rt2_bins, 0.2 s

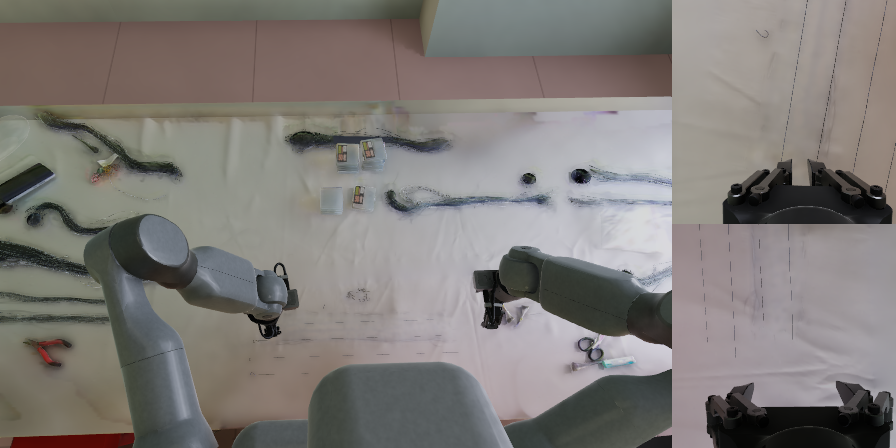R 363 -379 124, 0 -1 -100, 100 -1 0, 88. L 343 156 45, -1 0 -100, -99 -17 1, 18. Camera 58 22 1312, 42 -3 -91, -3 -100 2

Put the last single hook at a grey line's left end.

0 128 128 128 128 128 128 0 144 91 129 129 129 168 202
